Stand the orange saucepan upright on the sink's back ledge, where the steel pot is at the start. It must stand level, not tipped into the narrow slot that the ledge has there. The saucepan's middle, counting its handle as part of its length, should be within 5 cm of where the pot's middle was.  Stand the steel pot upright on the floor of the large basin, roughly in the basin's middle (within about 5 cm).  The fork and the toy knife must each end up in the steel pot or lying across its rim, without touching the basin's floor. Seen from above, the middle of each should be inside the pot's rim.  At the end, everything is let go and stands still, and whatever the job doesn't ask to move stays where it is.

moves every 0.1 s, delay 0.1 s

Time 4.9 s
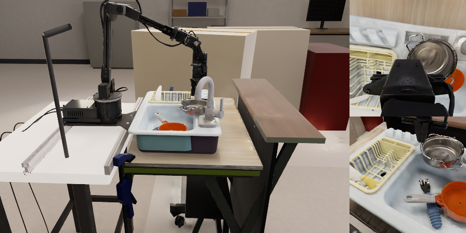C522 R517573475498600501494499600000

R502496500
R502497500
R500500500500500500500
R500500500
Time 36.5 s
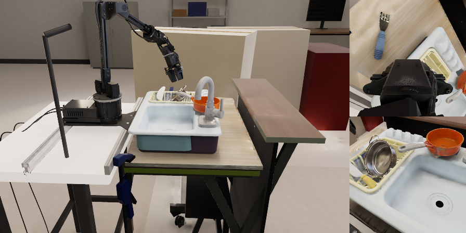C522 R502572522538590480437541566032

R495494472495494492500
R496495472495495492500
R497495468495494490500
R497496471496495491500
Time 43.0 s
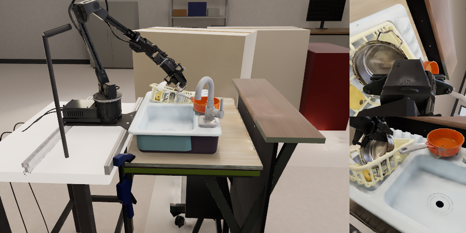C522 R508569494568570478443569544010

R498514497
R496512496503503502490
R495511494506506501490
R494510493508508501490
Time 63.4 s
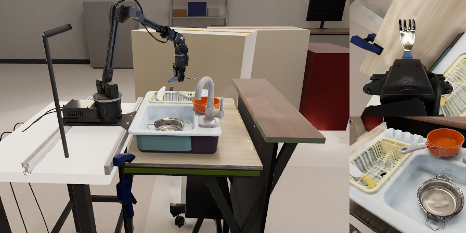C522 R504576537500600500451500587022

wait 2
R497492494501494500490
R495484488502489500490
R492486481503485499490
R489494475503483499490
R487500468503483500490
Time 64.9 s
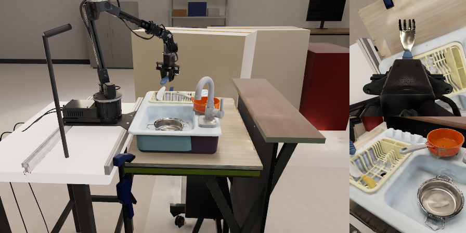C522 R492569514498599514409493541022

R494502475502491500490
R492503468503485499490
R494502474502492500490
R495502474503491501490
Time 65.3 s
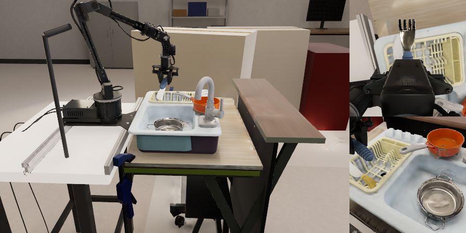C522 R490569503498598517403494524022

R495503468504484500490
R496503474502492500490
R498502475502492500490
R498502469503484500490
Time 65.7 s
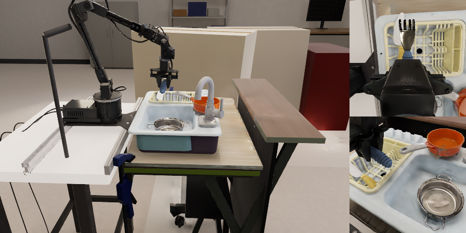C522 R489570493495598521400494506022

R499503474502492501490
R501503475502492501490
R503503468503485500490
R502503474503491501490
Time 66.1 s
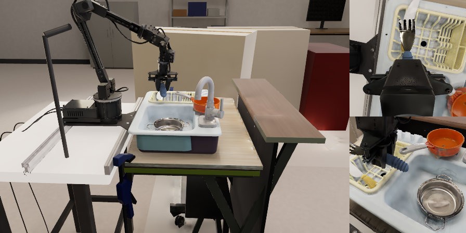C522 R487570483491597523401495484022

R504502474503491501490
R505502468503485500490
R504503474502491501490
R503506475502490501490
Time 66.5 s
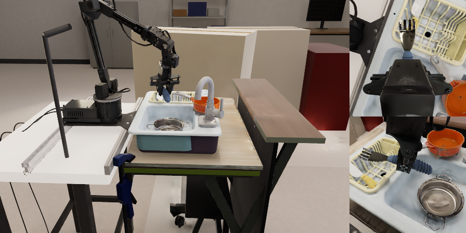C522 R489570472488596527405497468022

R503508471503483500490
R503516470503487501490
R503523474502492501490
R501530484501496501490
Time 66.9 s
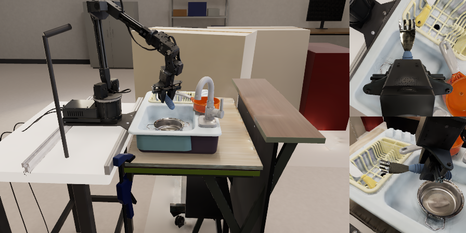C522 R490574463483594528413499450022

R500530491
R498527497
R498516498
R496515499
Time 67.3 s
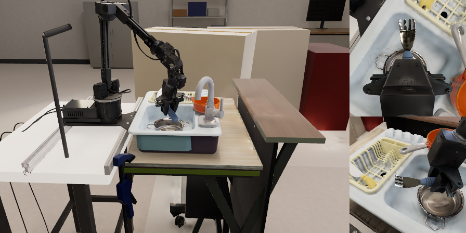C522 R493582459484595527415500448022

R498516499
R497517499
R496514499
R496512500
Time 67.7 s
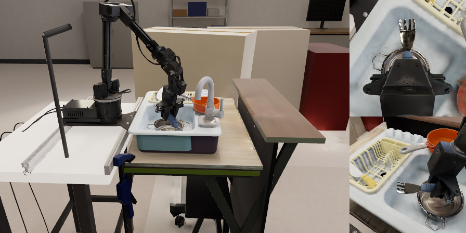C522 R493587459483595527415500448022

R496510499
R496510499
R497511499
R497511499
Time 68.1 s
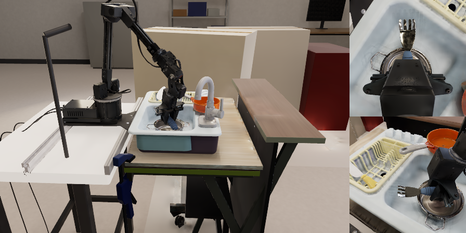C522 R492590459483595526415499447022

R496508500500501501515
R496505500500500501515
R497504500500500501513
R497503499
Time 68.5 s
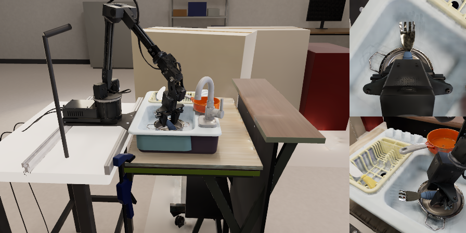C522 R492591458483595526415499448035

R497503499
R497503499
R498503499
R498502500
hold
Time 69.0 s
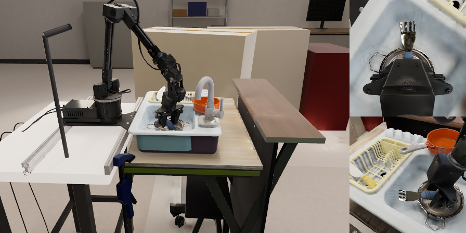C522 R492592458483595526415499448036

hold
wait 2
R500488500
R500476500
R501459499498504505500
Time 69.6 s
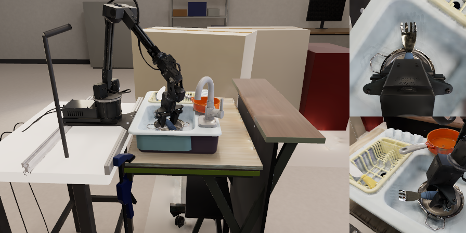C522 R491591459482594527415498448036

R502446499495507509500
R506442501493508510500
R507443504493508510500
R513460515493506510500
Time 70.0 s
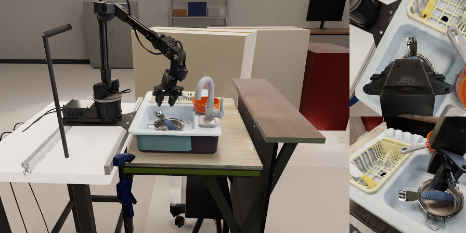C522 R490571459470591527411482458036

R519475524493506509500
R517485524495504508500
R516495526496504508500
R516501530496505508500
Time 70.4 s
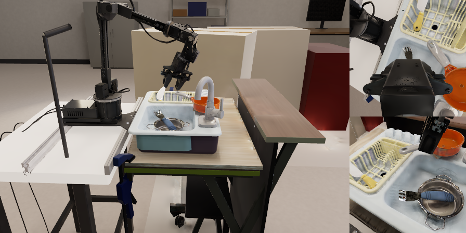C522 R496562467460589521411468468036

R517504535497504508500
R511501523498502505500
R505502523498502505500
R504503531497505507500
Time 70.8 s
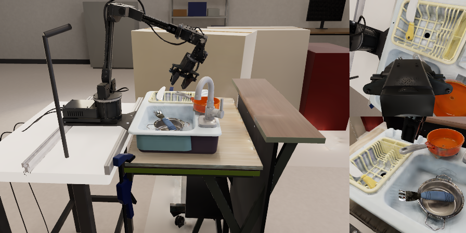C522 R501563477453586519413458475036

R504505537497504508500
R503502525498501505500
R496508520498501504496
R490516524498503504500
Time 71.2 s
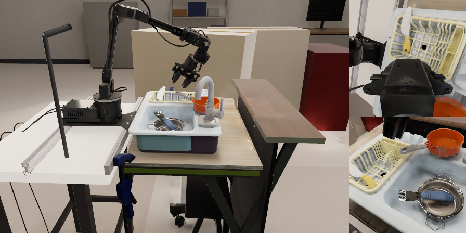C522 R502565488447583518416450481035

R487520526498504505500
R482525521499501504500
R482525513
R483521508
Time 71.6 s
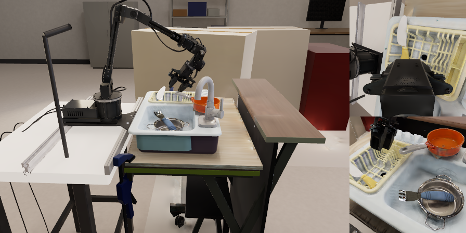C522 R497573495445581519417447485033

R486517507
R491510506
R493509505
R493509505
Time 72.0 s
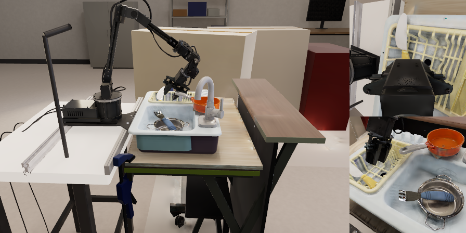C522 R493580497444581519417446486033

R492509504
R494507504
R495506504
R495506504
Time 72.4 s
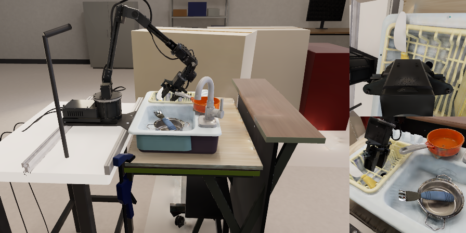C522 R491583498444581519417446486033

R494506504
R495505503
R497503503
R498501502
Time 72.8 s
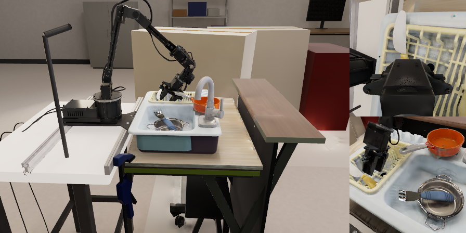C522 R489585498444581519417446487033

R499500502
R499500502
R499500503
R499500502
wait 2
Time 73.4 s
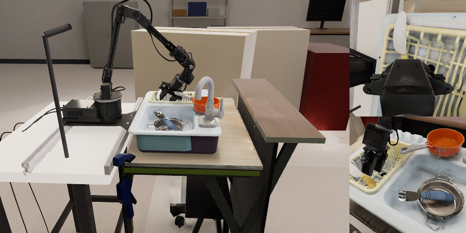C522 R489585499444581519417446486033

hold
R496505502
R493511504
R491511503
R492509502
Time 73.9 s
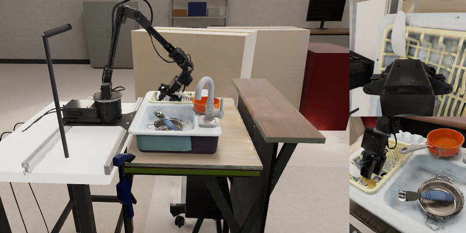C522 R487588500444581519417446487033

R494507502
R495507502
R497504501500500501467
R499502500500500501467
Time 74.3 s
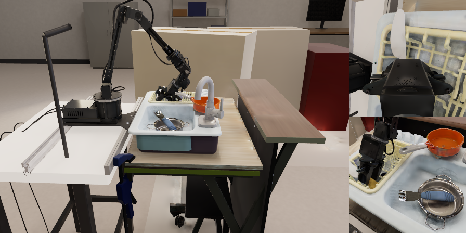C522 R485590500443580519418445486027

R502503500500500498479
R502503500500500498479
R502504500500500499479
R505496499500501498490
R507488498
R508480499499501498490
R506473498
R507464499
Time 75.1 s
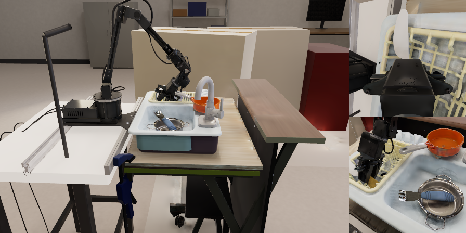C522 R485587500443580519418444486022

R506459500
R505462500
R504467499
R502479499
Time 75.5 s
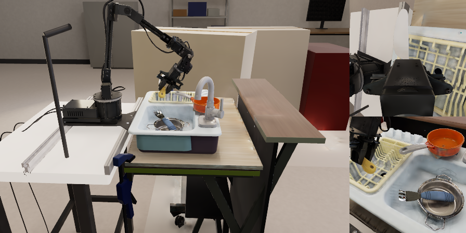C522 R487574501443580520418445486022

R501490498
R500494498
R499494498
R499494498
R499494498
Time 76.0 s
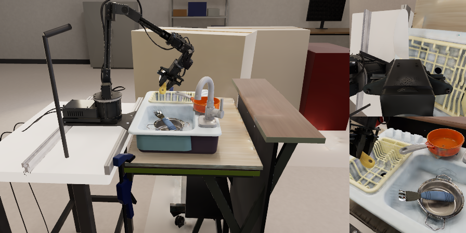C522 R487571501443580520417445486022

R500496499
R500498499
hold
hold
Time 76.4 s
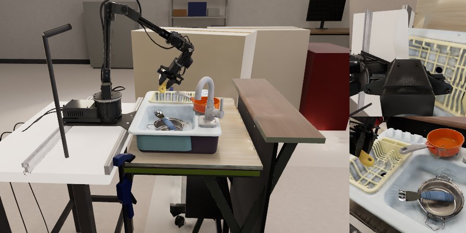C522 R487570501443580520418445486022

R500493490496504499490
R500487480493508498490
R501488473491512497490
R502493470490513497490
R501497468489513497490
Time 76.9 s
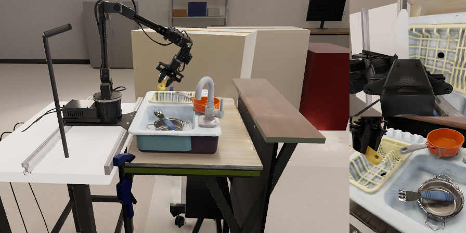C522 R488567493448584517415447501022

R500499466488514497490
R501501464489514497490
R501502464489514497490
R500502477493509498490
